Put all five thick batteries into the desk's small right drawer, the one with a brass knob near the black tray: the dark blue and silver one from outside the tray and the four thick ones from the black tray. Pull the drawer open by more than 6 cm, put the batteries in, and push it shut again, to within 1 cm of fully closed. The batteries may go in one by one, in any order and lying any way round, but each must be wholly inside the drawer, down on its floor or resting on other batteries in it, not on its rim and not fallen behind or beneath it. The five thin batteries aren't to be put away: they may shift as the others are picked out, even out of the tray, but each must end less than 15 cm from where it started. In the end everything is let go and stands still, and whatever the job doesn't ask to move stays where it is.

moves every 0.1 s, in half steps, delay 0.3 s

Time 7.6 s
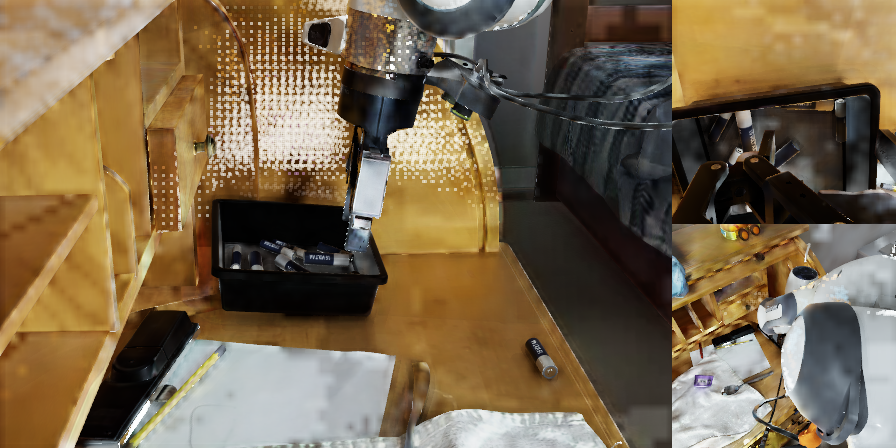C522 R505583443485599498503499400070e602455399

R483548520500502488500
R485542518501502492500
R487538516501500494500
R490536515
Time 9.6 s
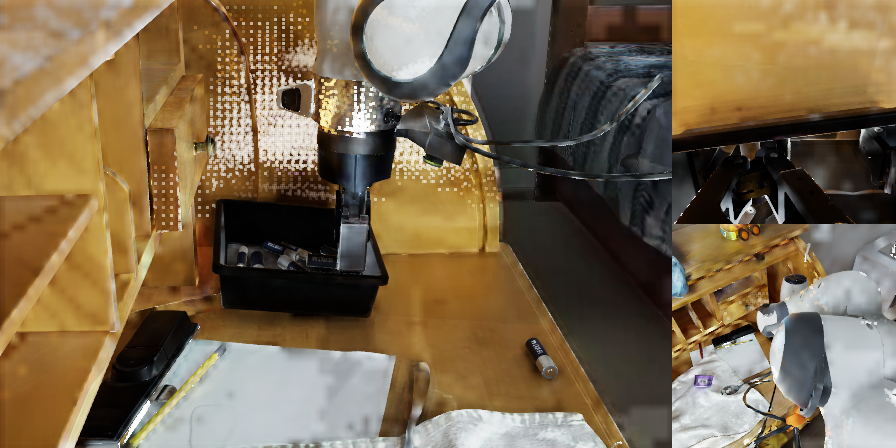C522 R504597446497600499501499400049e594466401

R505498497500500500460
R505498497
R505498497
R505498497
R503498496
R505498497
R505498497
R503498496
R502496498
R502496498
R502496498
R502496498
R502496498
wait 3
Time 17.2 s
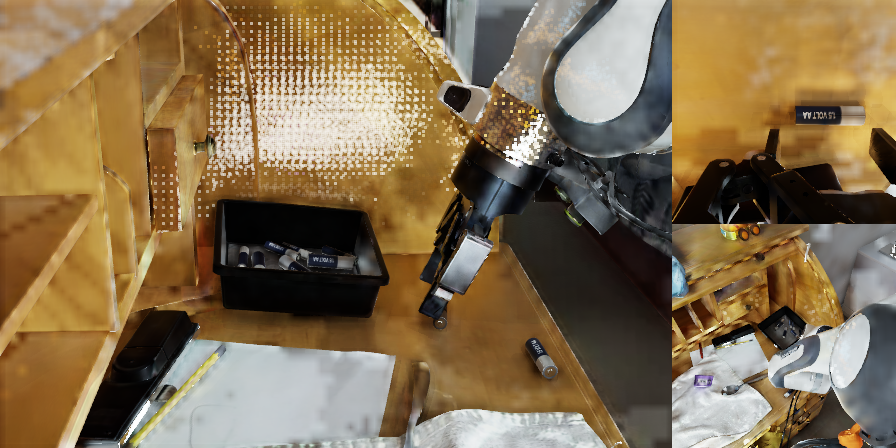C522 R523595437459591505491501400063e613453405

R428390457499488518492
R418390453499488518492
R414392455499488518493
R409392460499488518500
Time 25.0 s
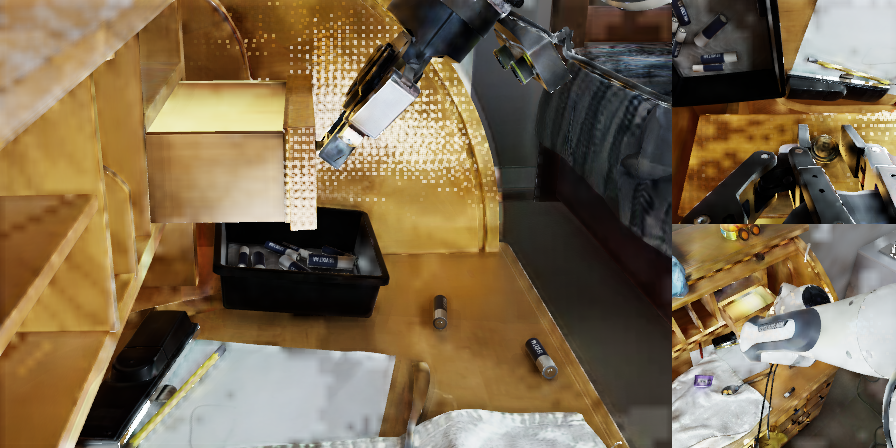C522 R499553422439579498504501400022e627441398

R500500500498498502518
R520498501498500502524
R542502504498500500517
R568510508498502498509
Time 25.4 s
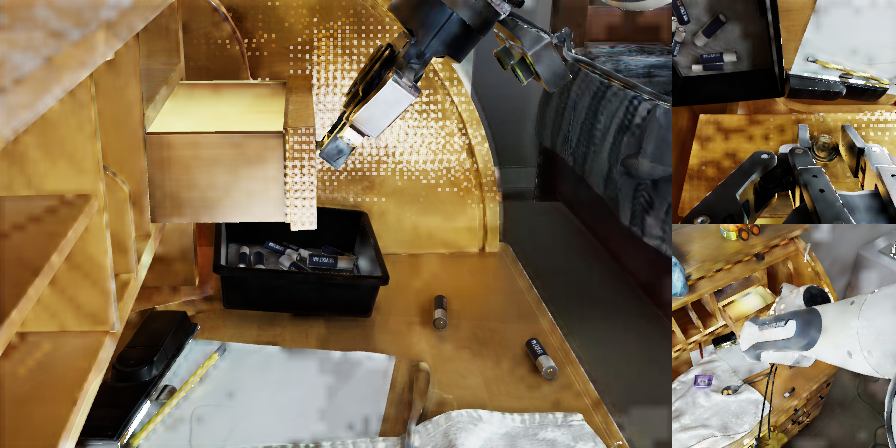C522 R499553421439579497505501400026e628442398

R584518508
R580552518499506494500
R571582525499508490500
R564616532500510486506
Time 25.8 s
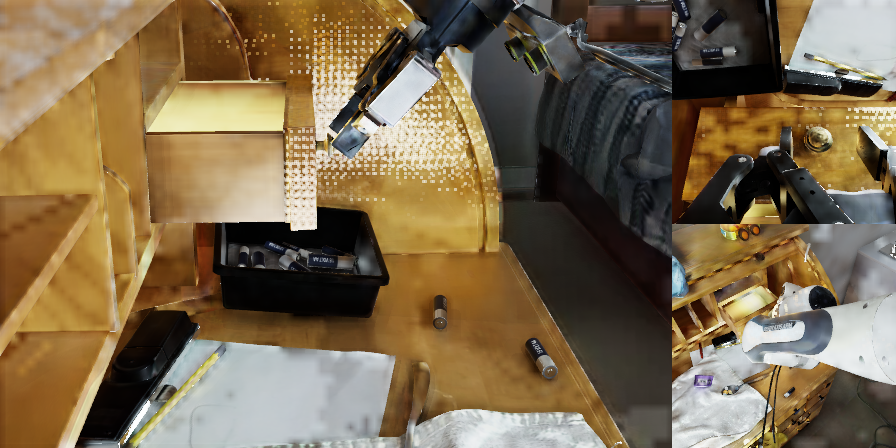C522 R503551421437578497506500400046e632441399

R561636537498512486506
R553638538498512486513
R547632537498512486508
R536608532500510488513
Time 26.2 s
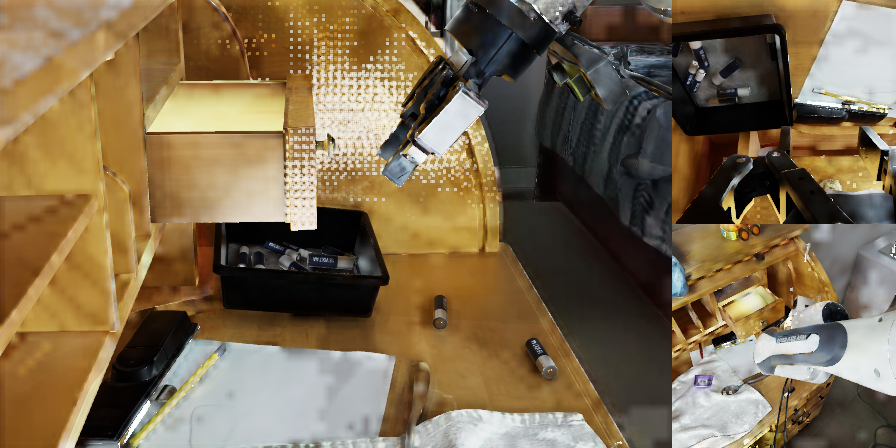C522 R512558425440580498503501400047e635441400

R524586528499508490506
R511554522501506494506
R505534519501504496500
R504522515
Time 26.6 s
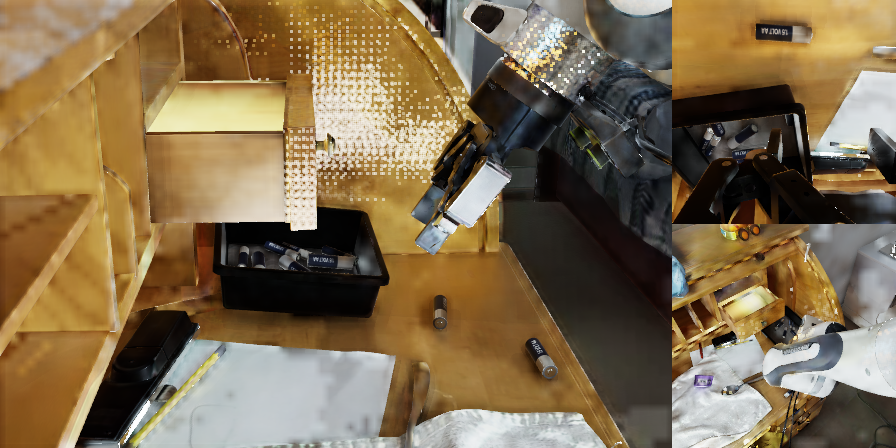C522 R521577429446584501498500400063e629447405

R504518515
R504518513
R504518511
R505516509
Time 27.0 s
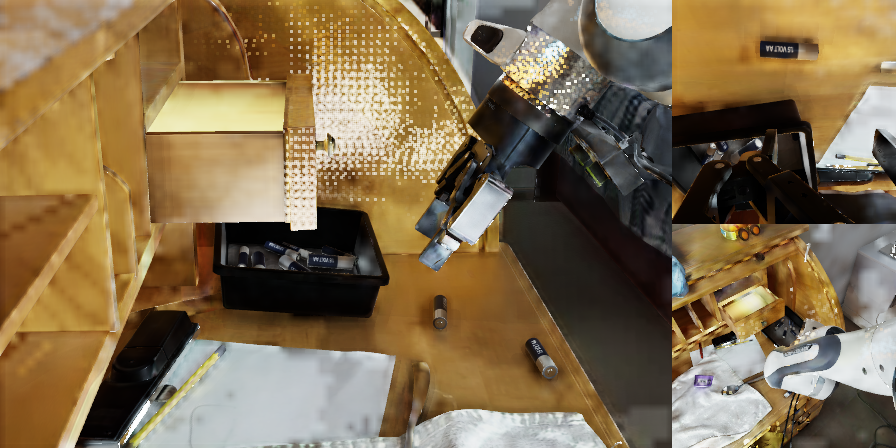C522 R521580430446584501497500400067e627449406

R501510504
R500506502
hold
hold
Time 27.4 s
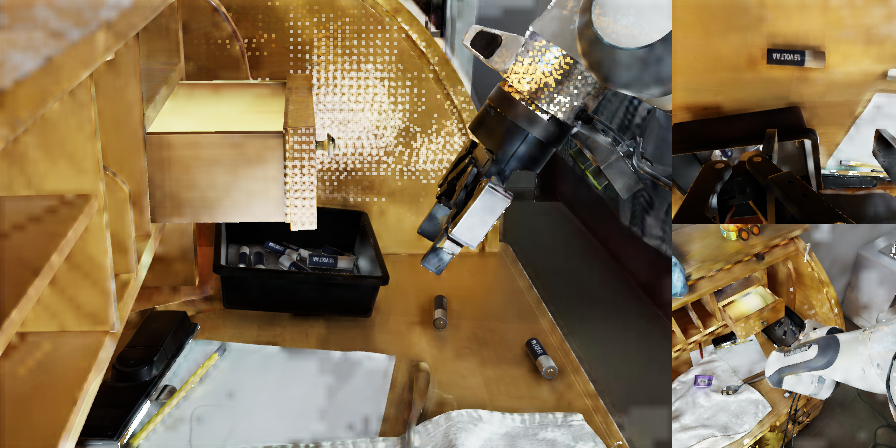C522 R522582432447585502497500400067e626449406

hold
hold
R509520507499504496500
R518540513499506494500
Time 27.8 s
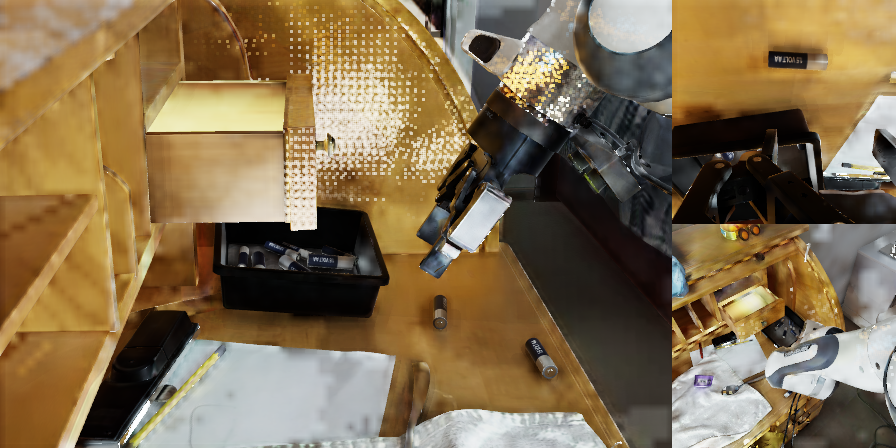C522 R522582432447585502496500400067e625450407

R516538513499506494500
R514542512499506496500
R512540512501506496500
R512540512501504496500
R509532509
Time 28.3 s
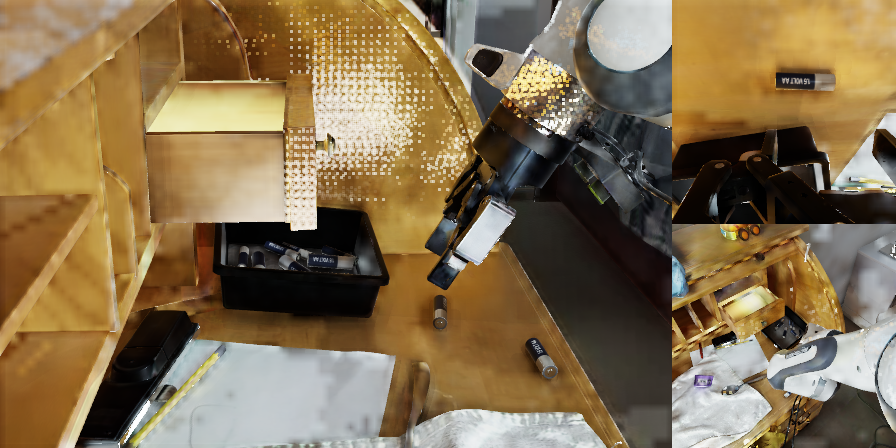C522 R524587434450586503494500400067e623451407

R501526506
R499522506
R497522506500502498500
R497520504
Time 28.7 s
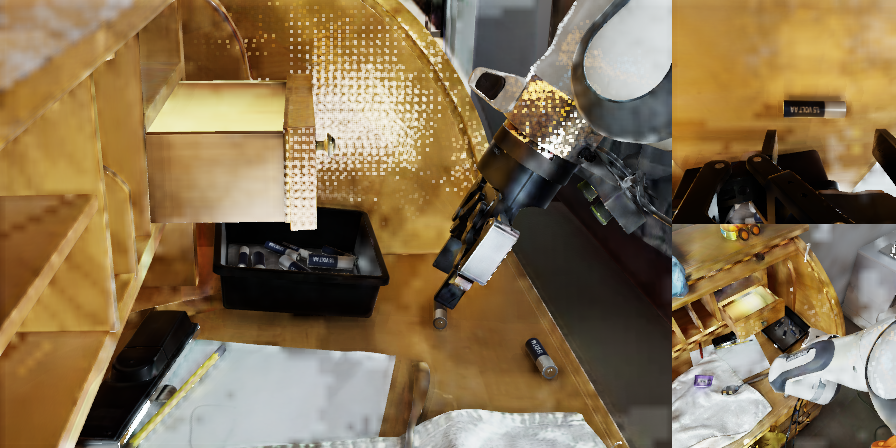C522 R526592435452587504492501400067e621453408

R495520503
R494520501
R494518501
R496514501
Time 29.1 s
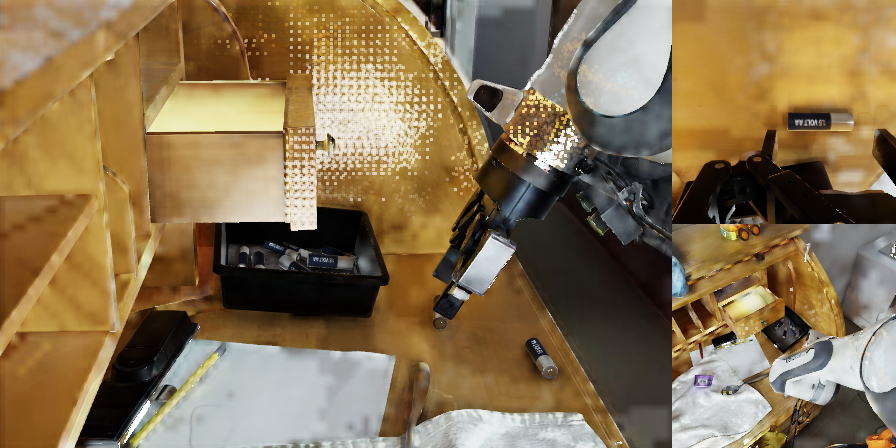C522 R526595436452588505491501400067e619456410

R498508502
R500504502
hold
hold
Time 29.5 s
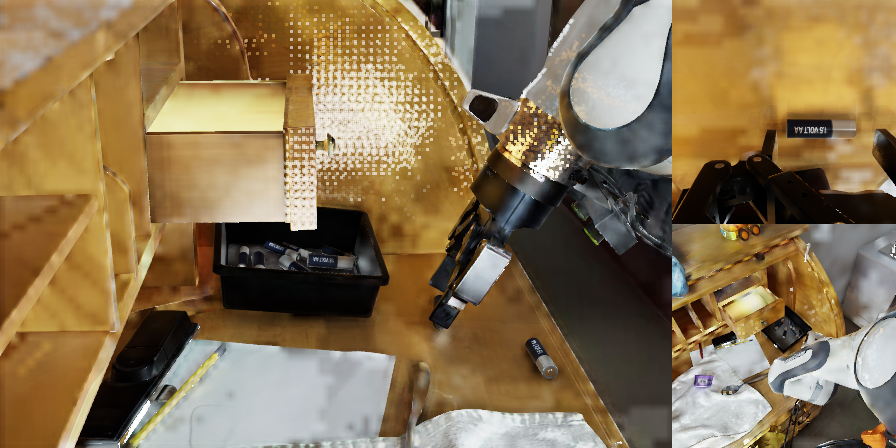C522 R525598436452588505491501400067e617457410

hold
R500502500500498500460
R500500500500498500460
R500500500500498500460
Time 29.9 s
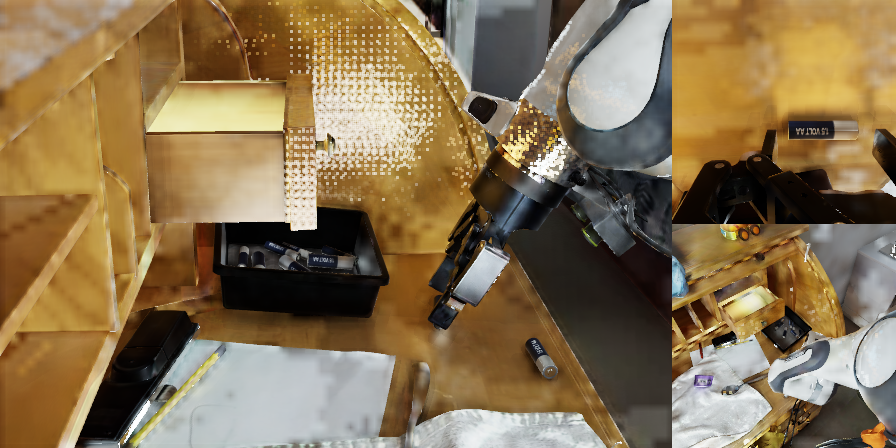C522 R525598436452588505490500400067e617457410

R500500500500498500460
R500500500500498500460
R500500500500500500460
R500500498500500500460
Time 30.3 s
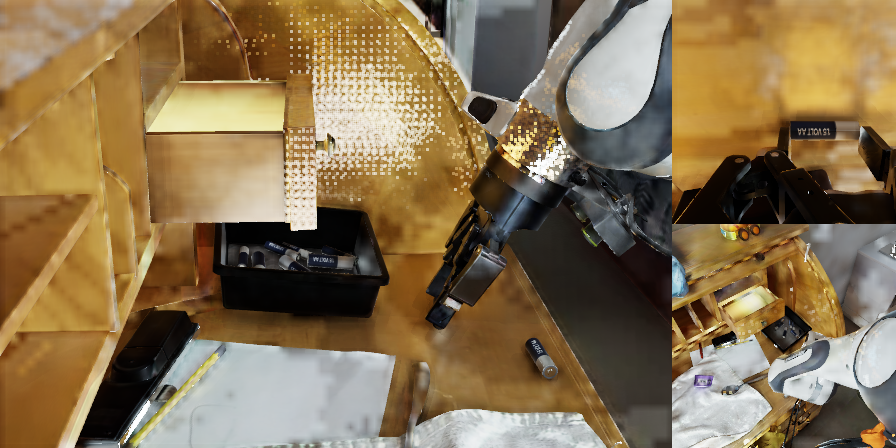C522 R525598436452588505491501400049e617458410

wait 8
R502480498
R507460497
R491426491499498504490
R482396487499496506490
R474366482497494506490
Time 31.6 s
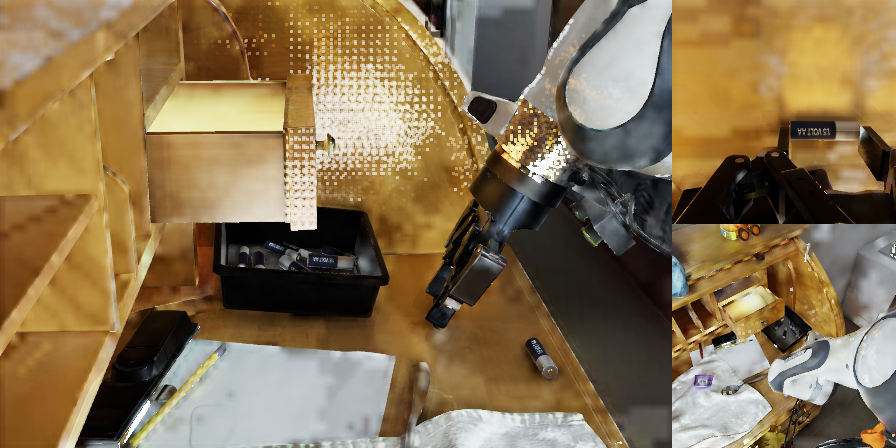C522 R525598436452588505491501400049e617457410

R473350478497492504490
R474342474500492502490
R476342472500494502490
R478348470498494500490
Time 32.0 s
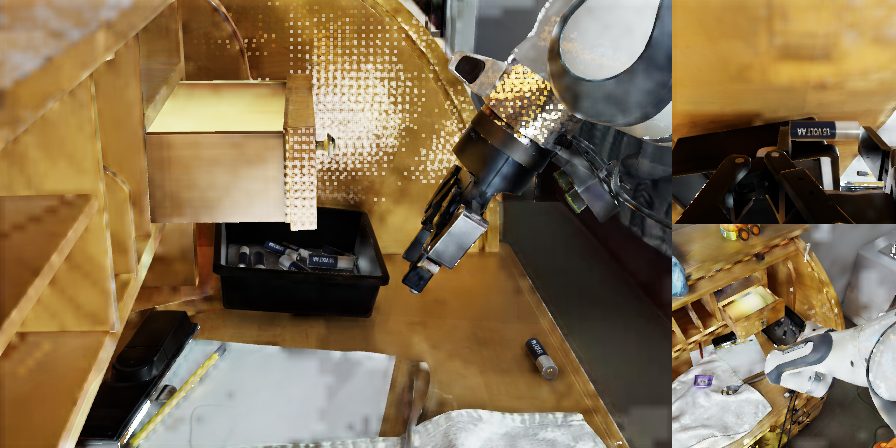C522 R518585435447585503494500400049e622453408

R480352471498496500490
R476358474498496498490
R469360479498496498490
R458378482500498498490
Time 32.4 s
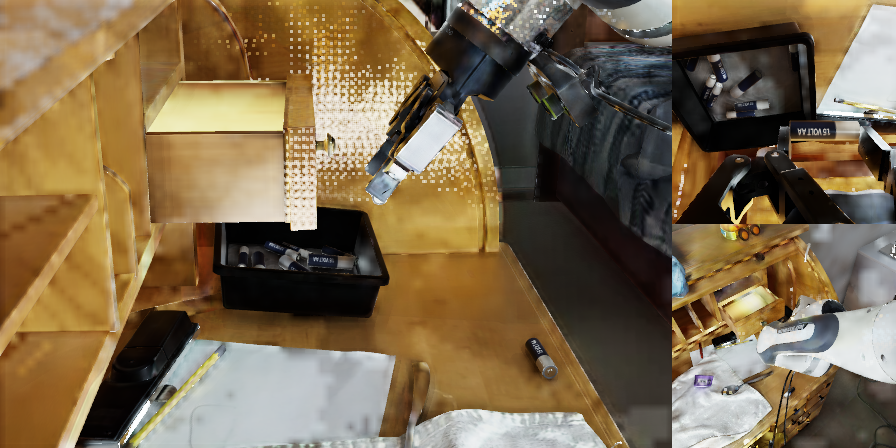C522 R508561431441581500500500400049e629444401

R452394485500500498490
R442428485500500498490
R431454486500502498490
R449476492
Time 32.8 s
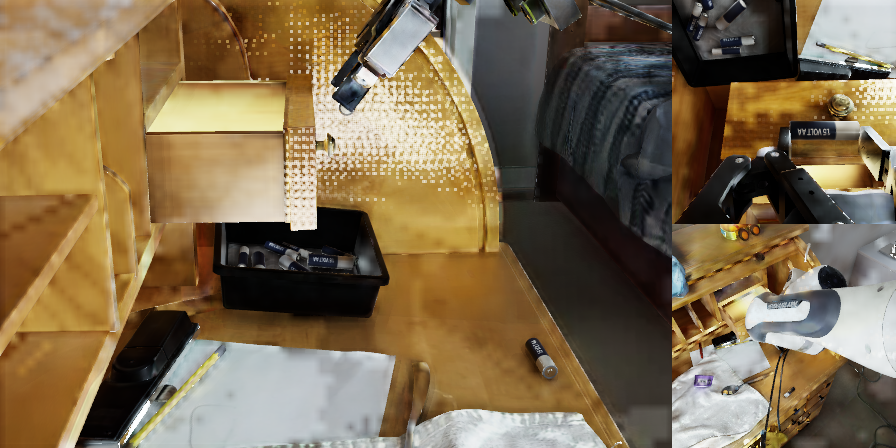C522 R500540426438579497504500400049e633438395

R442500493500504498490
R436518496
R439522501500504500490
R431534500
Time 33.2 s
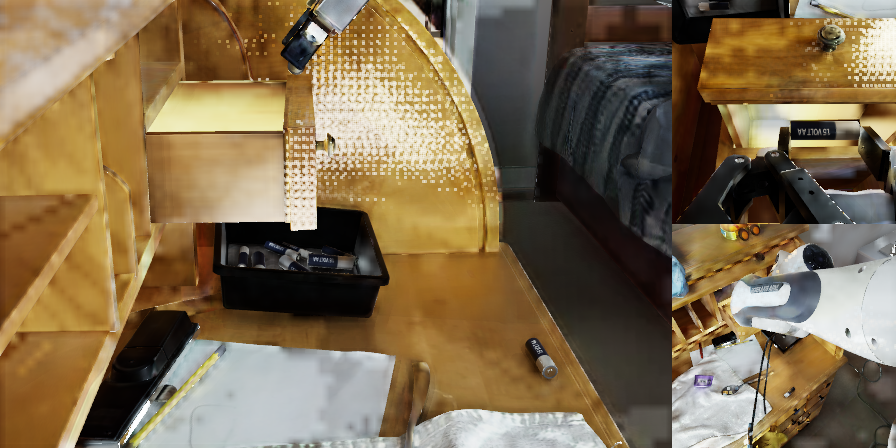C522 R490533423437577496506500400049e629437393

R429546502499502504490
R431554504
R445544506497502504490
R452540507
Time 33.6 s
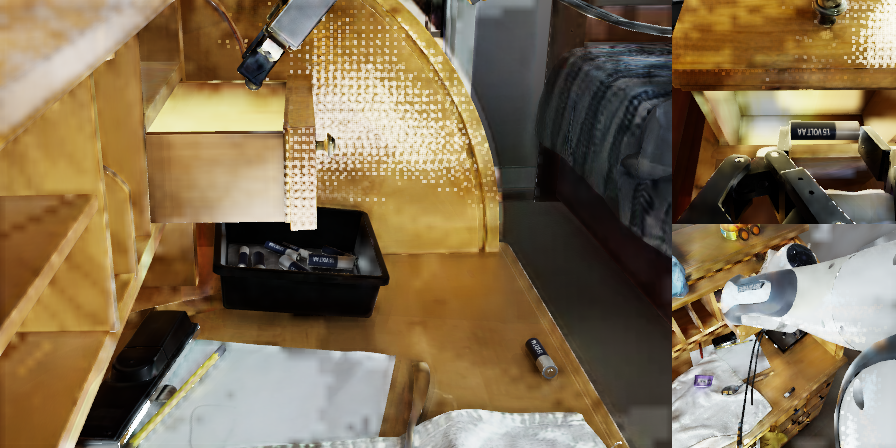C522 R482536421437577496506500400049e621440393

R462534512
R465532515
R470528512
R474522510
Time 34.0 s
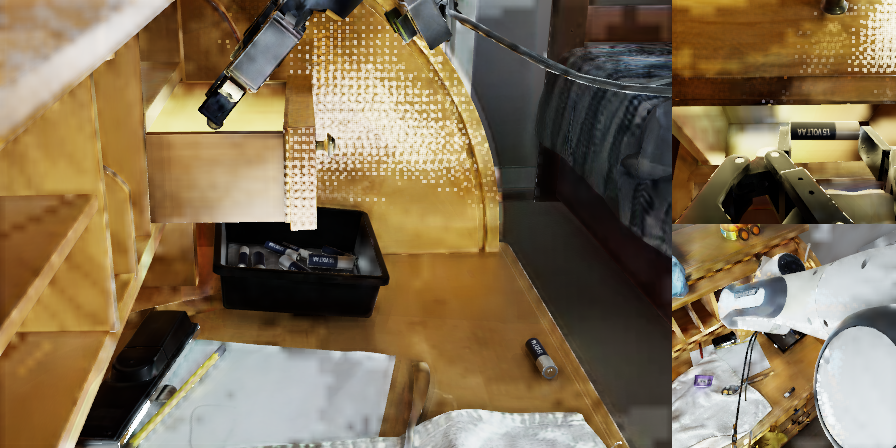C522 R475543419436576495507499400049e614446397

R478518511
R482514513
R484512514
R486512514
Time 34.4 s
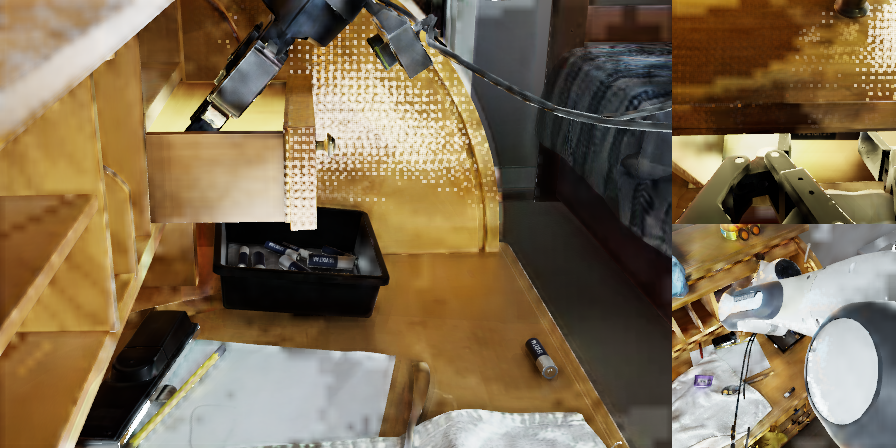C522 R471549419435576494507498400049e610450399

R486512512
R490508513
R492502513
R494498513
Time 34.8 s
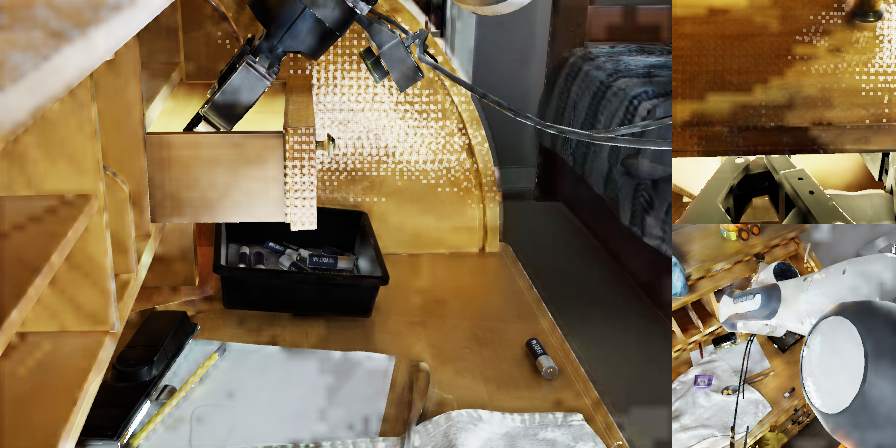C522 R469551419435576494507498400049e608452399

R494496513
R494494511504504501515
R496494512502504500515
R497496510502504500515
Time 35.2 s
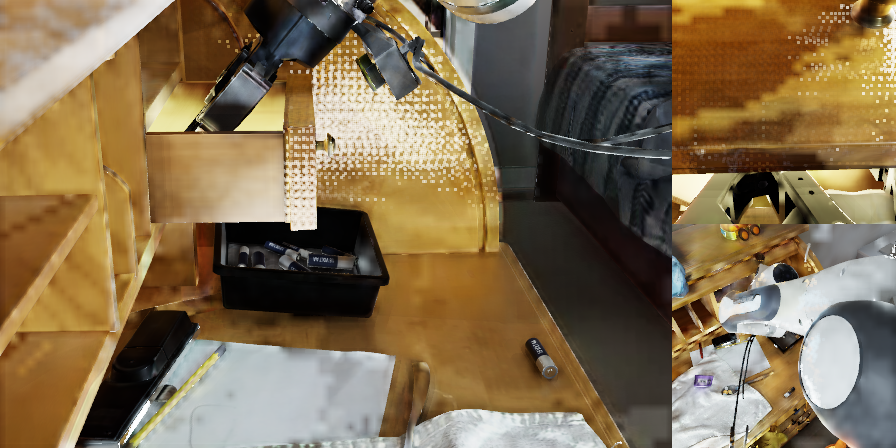C522 R469553419435576494507498400049e607453400

R499498506500502500510
hold
hold
hold
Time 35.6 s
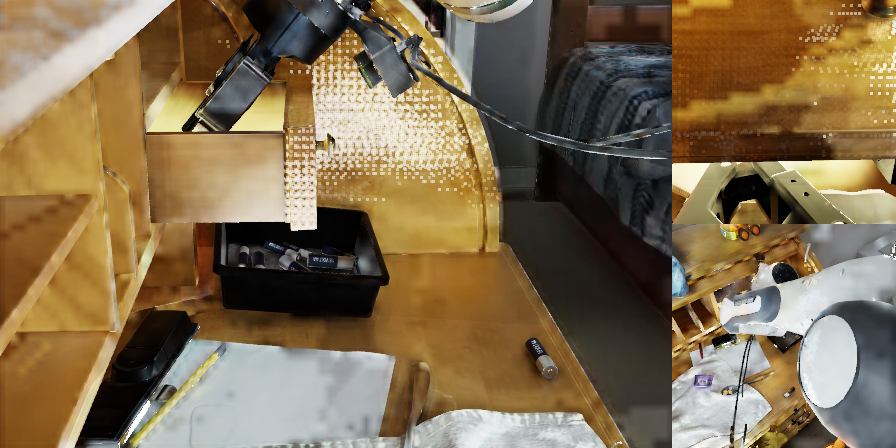C522 R468552420435576496505499400062e607453400

hold
R512476500
R524452502
R545432511
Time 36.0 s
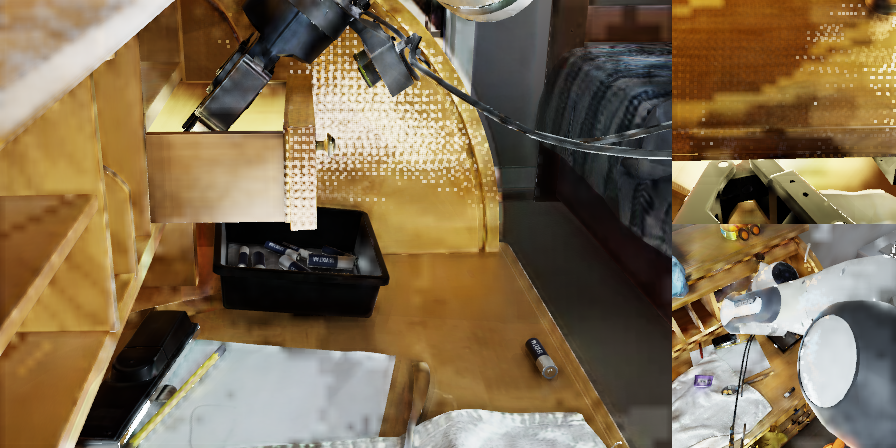C522 R468552421435576496505499400063e607453400

R568420520501500496500
R604420532501500490500
R630424540504498486500
R644448540504498484491
R648472536504496484491
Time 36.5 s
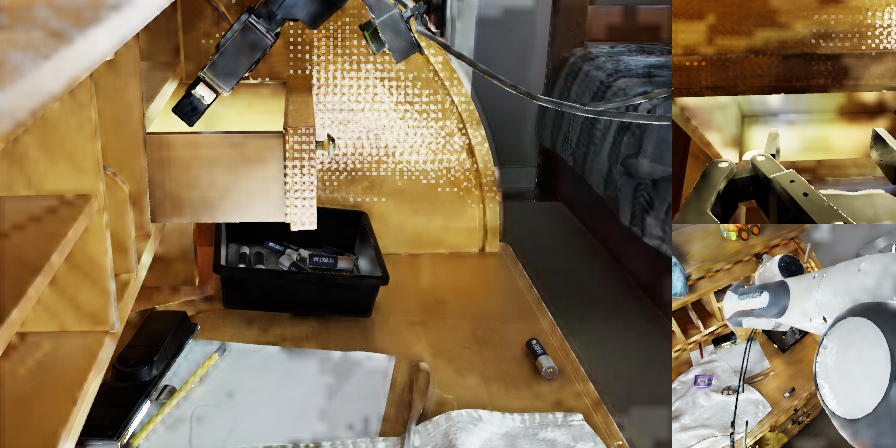C522 R469544423433574496504498400063e610451401

R639510529504496486481
R630536523502494486489
R606564520504496488478
R586580521506498489487
